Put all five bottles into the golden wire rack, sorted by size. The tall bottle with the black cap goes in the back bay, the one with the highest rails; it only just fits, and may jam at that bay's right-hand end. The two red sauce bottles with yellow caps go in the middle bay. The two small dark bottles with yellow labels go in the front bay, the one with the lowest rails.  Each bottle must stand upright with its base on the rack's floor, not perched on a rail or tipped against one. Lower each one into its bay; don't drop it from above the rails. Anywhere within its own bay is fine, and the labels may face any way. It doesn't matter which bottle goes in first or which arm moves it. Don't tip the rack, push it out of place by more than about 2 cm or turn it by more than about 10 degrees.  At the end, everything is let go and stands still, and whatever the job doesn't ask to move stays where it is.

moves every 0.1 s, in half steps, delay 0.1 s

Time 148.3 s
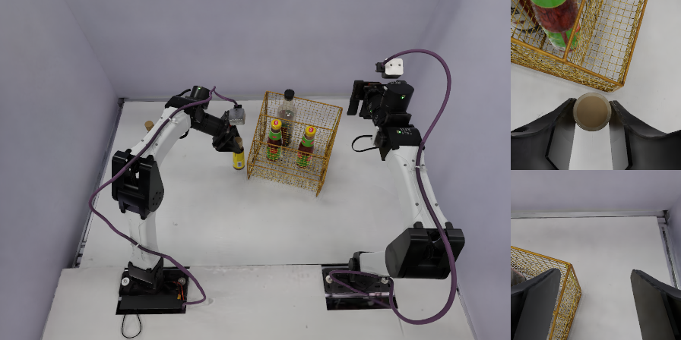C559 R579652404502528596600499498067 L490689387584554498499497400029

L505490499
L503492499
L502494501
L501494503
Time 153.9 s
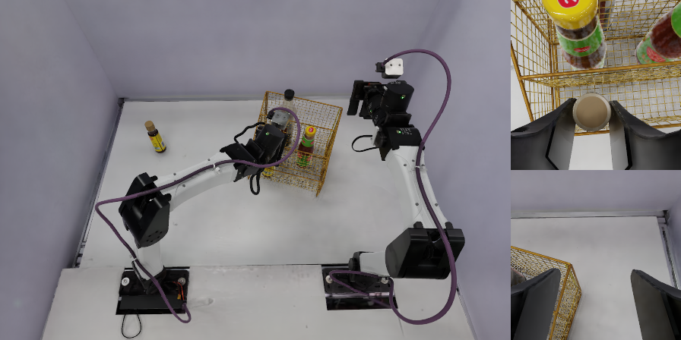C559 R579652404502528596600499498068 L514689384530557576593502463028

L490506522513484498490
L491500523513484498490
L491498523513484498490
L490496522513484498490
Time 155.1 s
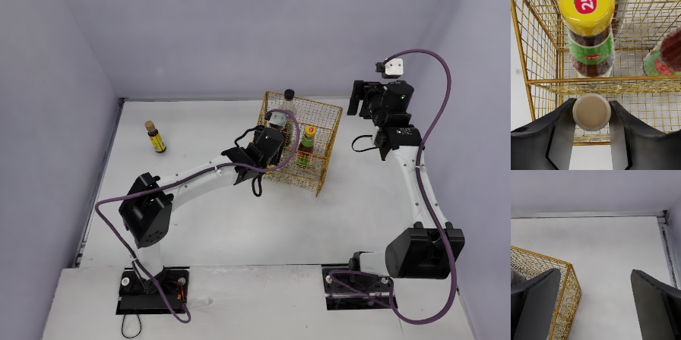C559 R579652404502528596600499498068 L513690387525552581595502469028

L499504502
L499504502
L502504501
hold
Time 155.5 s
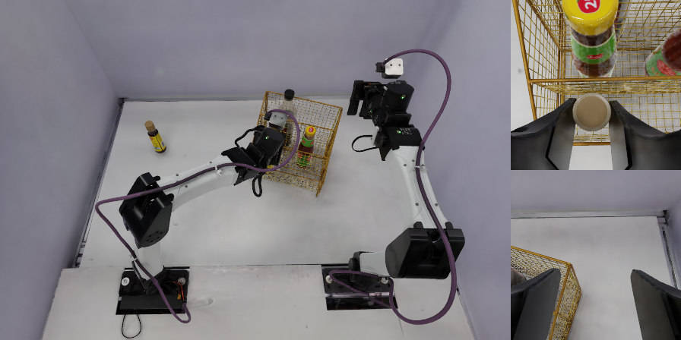C559 R579652404502528596600499498068 L513690387524553582595503470028

hold
L502494501
L502496501
hold
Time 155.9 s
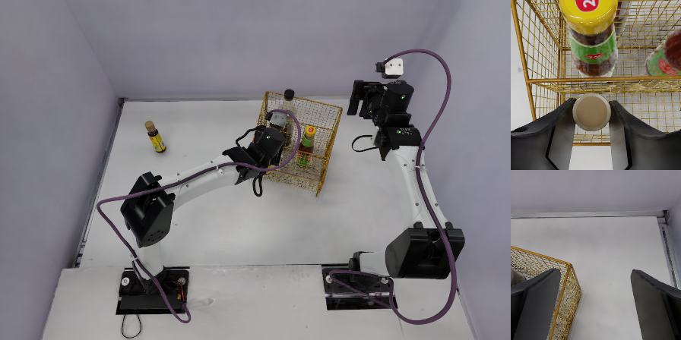C559 R579652404502528596600499498068 L513690387524553581595504470028

hold
L502498501501502498517
L503498499501502498517
L503498499501502498516
hold
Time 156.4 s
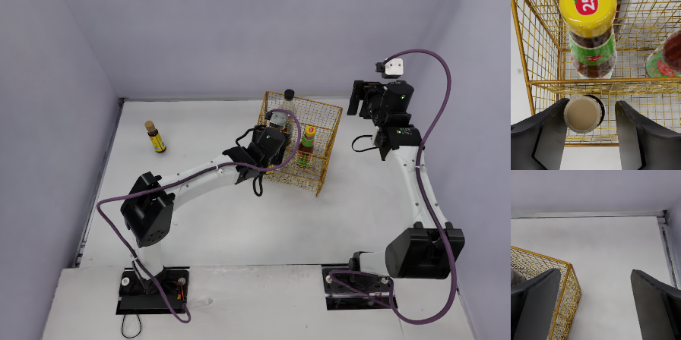C559 R579652404502528596600499498068 L514689387525552582595503470044

L498506496
L498506496
L498506496
L492496482499504502516
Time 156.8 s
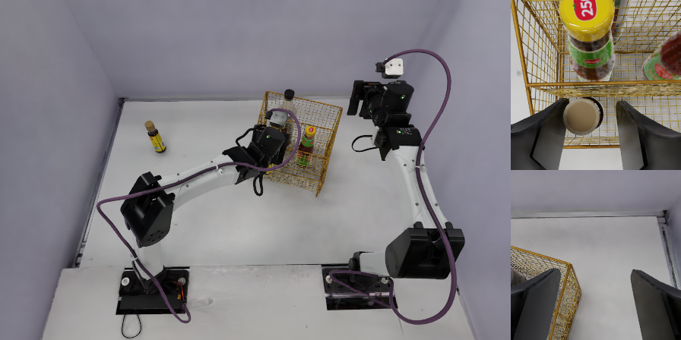C559 R579652404502528596600499498068 L514689387525552582595502469044

L489484468499504502516
L476466449499506502520
L463452432499508502509
L447460436500506504506
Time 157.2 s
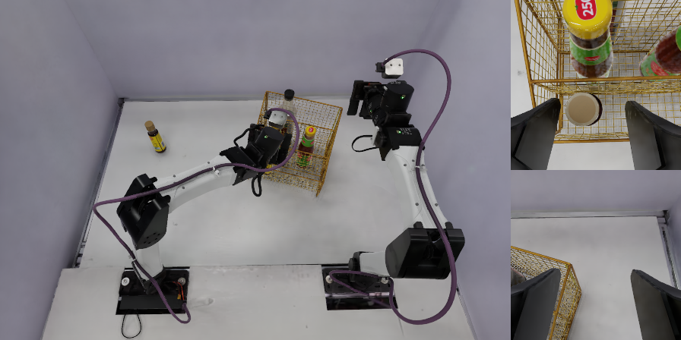C559 R579652404502528596600499498068 L513684384528550582595501468067

L434476450499502506500
L417506475498496508500
L405530493496492511500
L400536504496492511500
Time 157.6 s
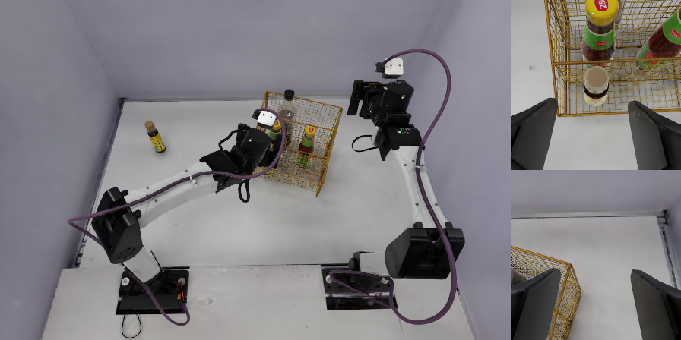C559 R579652404502528596600499498068 L504678378529548583594500467067

L398528517500488507500
L402518521505490503500
L405516521506490501500
L425514517504494500500
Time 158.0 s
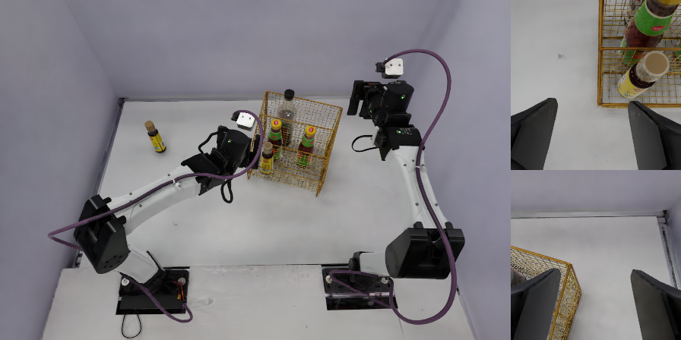C559 R579652404502528596600499498068 L489681381522548585596501474067

L427516518506494501500
L426518519506494501500
L412524520505490503500
L427520518503492502500
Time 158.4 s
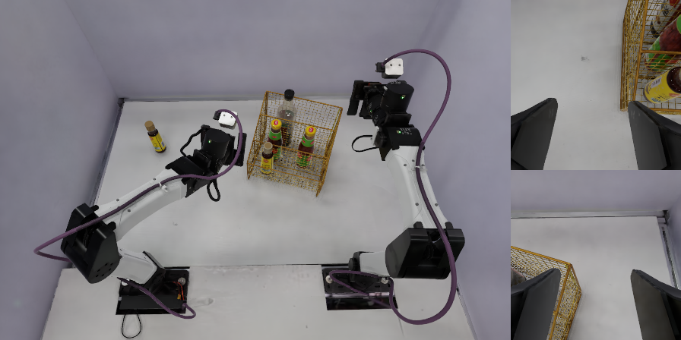C559 R579652404502528596600499498068 L477682384518545587598501479067

L429516519506492501500
L427518518506494501500
L411524522506492501500
L427520518506492501500
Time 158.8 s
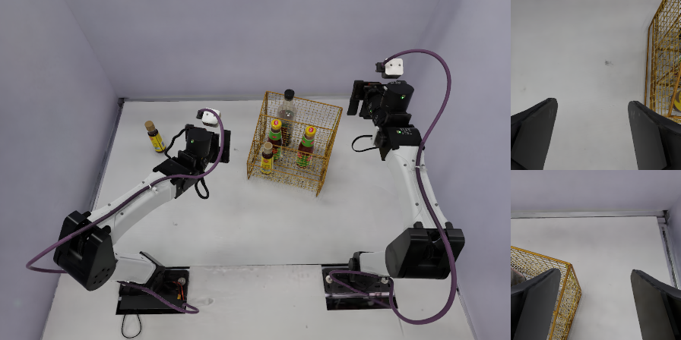C559 R579652404502528596600499498068 L465683388513542590599501485067

L432518518506494501500
L433518519506494501500
L415522522506492501500
L427520518506492501500
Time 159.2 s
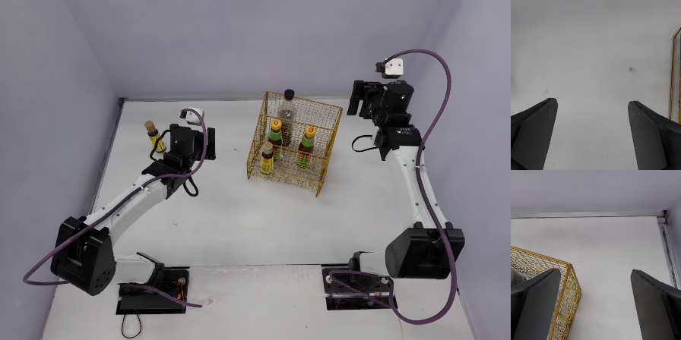C559 R579652404502528596600499498068 L453684391508539592600501491067

L431518515506494501500
L433518516506496501500
L418518521506492501500
L431518515506492501500
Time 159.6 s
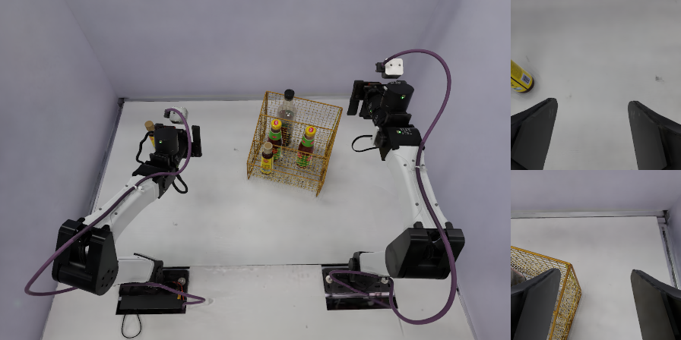C559 R579652404502528596600499498068 L443685394503536593600501496067

L435522515506494501500
L434528517503494502500
L418532521503492502500
L433534519501492503500
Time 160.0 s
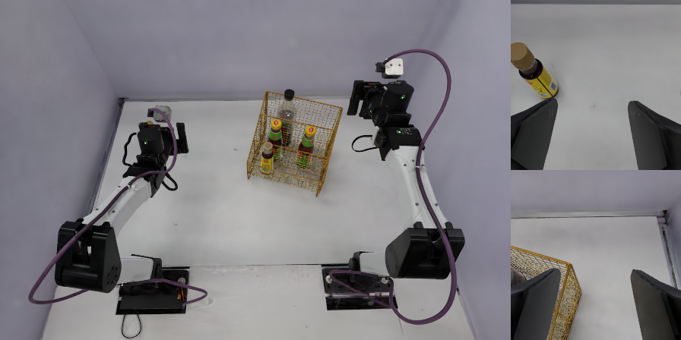C559 R579652404502528596600499498068 L431684398497531595600501502067

L441538518499494502500
L449538516497496501500
L444538516497494501500
L446536513497494501500
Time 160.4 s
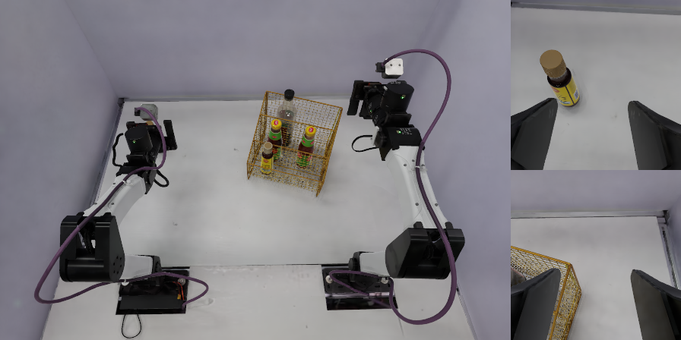C559 R579652404502528596600499498068 L420686401491529595600500509067

L459530511
L475526506497500501500
L478524506497498501500
L481524505
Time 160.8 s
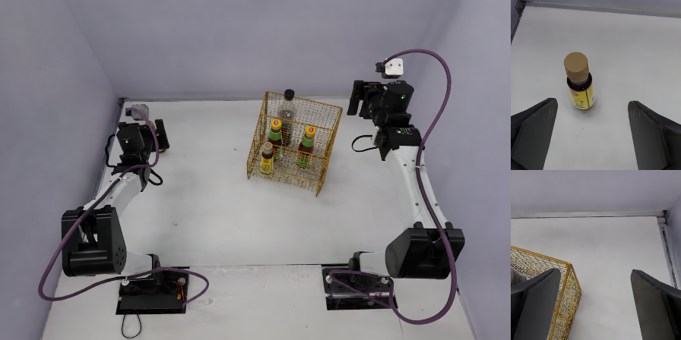C559 R579652404502528596600499498068 L415687403489528595599500511067

L478524506
L475526506496498502500
L475524506496498502500
L477522507497498501500
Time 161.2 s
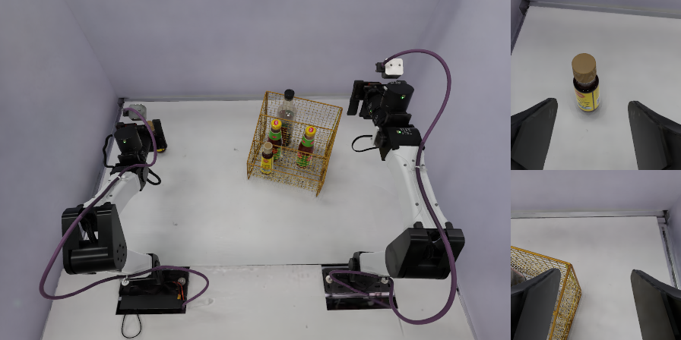C559 R579652404502528596600499498068 L412689403488528595599501512067

L480518507
L485516505
L493514505
L495512504
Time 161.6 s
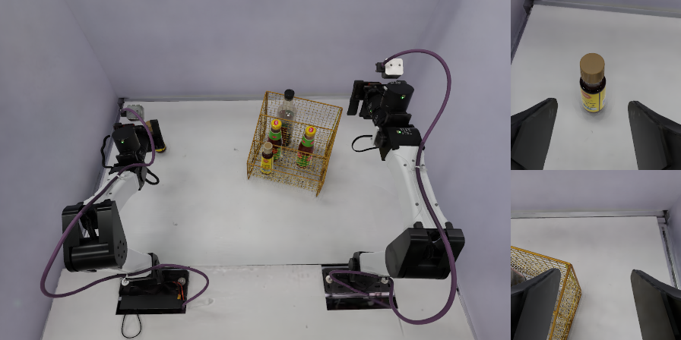C559 R579652404502528596600499498068 L410689403487528595599500513067

L494512503
L494514503
L494512503
L496508502
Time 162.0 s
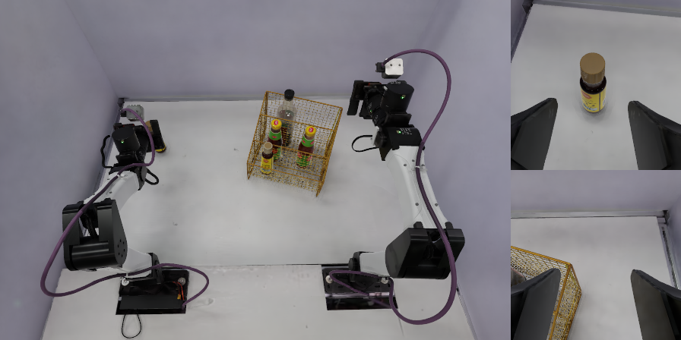C559 R579652404502528596600499498068 L410690404487529595599500513067

hold
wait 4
L498506511
L498512520
L497524537
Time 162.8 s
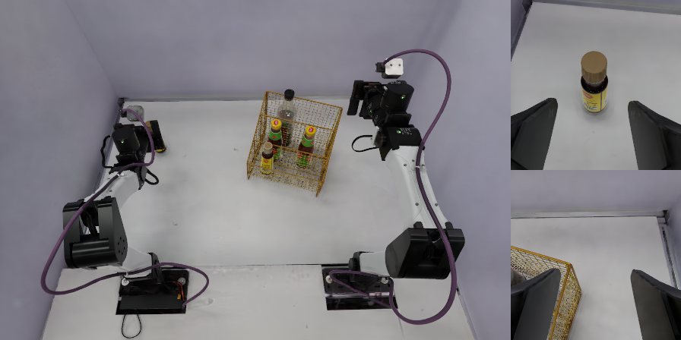C559 R579652404502528596600499498068 L409692405487529595599501513067

L496528551
L494524561
L492518565
L492506560506498501500
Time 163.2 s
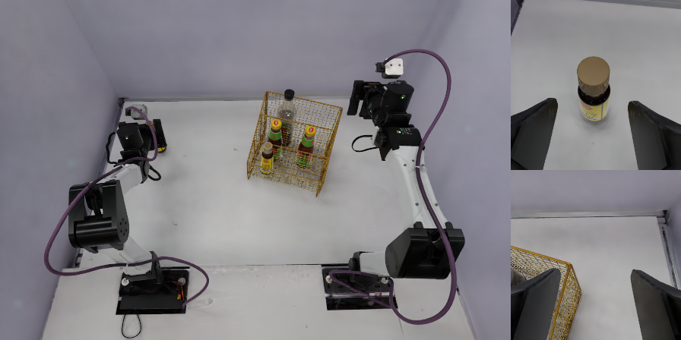C559 R579652404502528596600499498068 L408699413487532594599501513067

L495496555506498501500
L498490536506498501476
L500488521506498501476
L500492507504498500482
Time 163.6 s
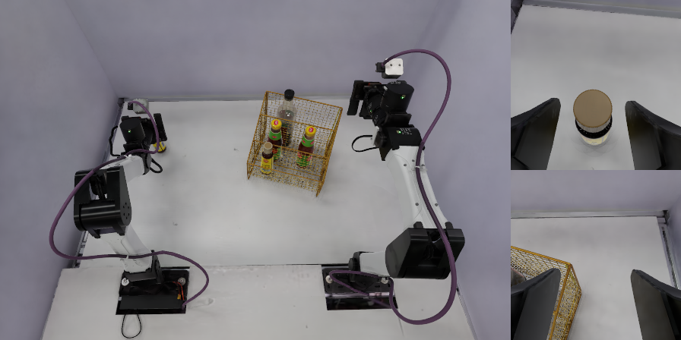C559 R579652404502528596600499498068 L408700419487530595599501513045

L502494504
L502496504
hold
hold
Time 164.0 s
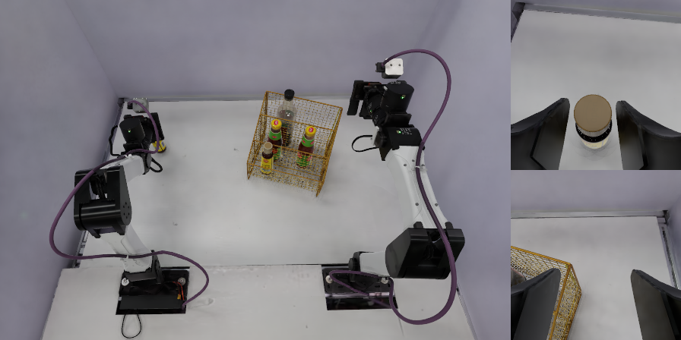C559 R579652404502528596600499498068 L408699419487529595599501513044

L502498501500500500460
L499498502500500500460
L499498502500500500469
L502498501500500500473
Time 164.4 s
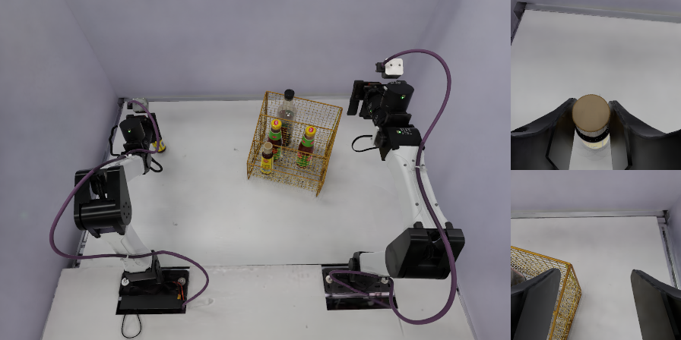C559 R579652404502528596600499498068 L407699419487529595599501514028

L502498501500500500473
L500498500500500500473
L500478500
L500458500
L501430498
L499400497
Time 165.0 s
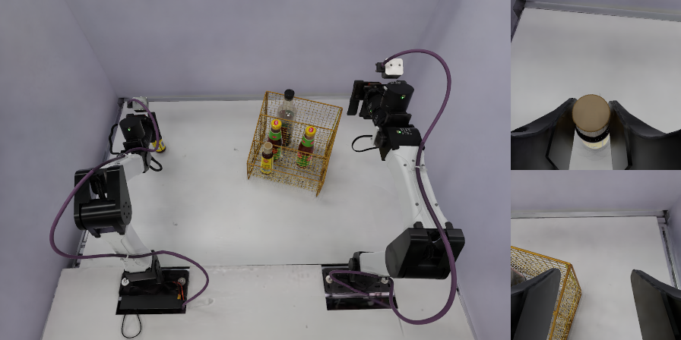C559 R579652404502528596600499498068 L407699420487531594599501514028

L500402496507500500490
L500408496512500500490
L500432496513500501490
L501454494509500501490
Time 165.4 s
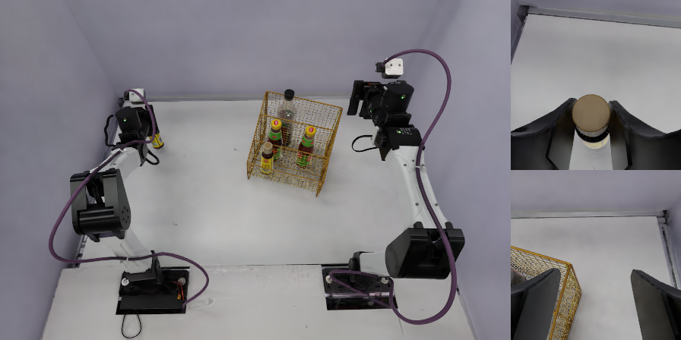C559 R579652404502528596600499498068 L407692420487533593599501514028

L502460497509500501490
L501456498511500502490
L500454500513500501490
L500456500512500503490
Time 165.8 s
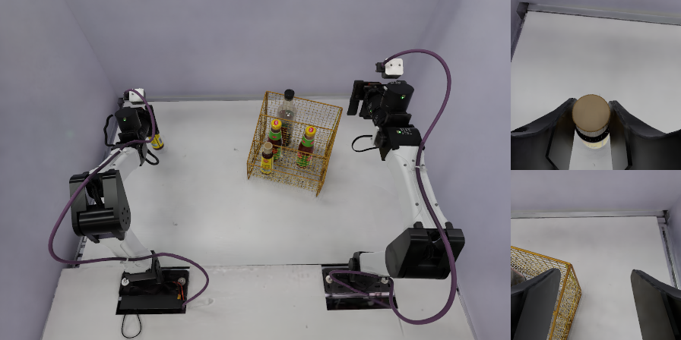C559 R579652404502528596600499498068 L407691419487533593599501514028

L499468502509500501490
L500486504
L500498504
L501500505
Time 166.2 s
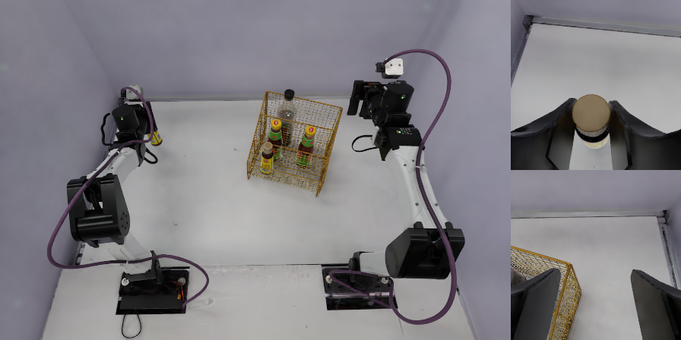C559 R579652404502528596600499498068 L407687419487530594599501514028

L501502505
L500502504
L500504504
L501506503
